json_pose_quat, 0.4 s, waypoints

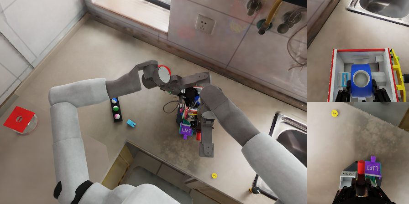R 404 -29 194, 1 -9 -100, -38 92 -8, 20. L 512 32 213, 28 -65 -71, -92 -39 -1, 40. Camera 99 26 1024, 36 19 -91, 47 -88 0
{"right": {"position": [0.404, -0.029, 0.194], "rotation": [0.006, 0.194, -0.980, 0.043], "gripper": 0.020}, "left": {"position": [0.512, 0.032, 0.213], "rotation": [0.206, 0.769, -0.513, 0.321], "gripper": 0.040}}

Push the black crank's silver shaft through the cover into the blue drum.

{"right": {"position": [0.412, -0.026, 0.194], "rotation": [0.003, 0.192, -0.980, 0.044], "gripper": 0.000}, "left": {"position": [0.510, 0.031, 0.212], "rotation": [0.207, 0.768, -0.514, 0.320], "gripper": 0.000}}
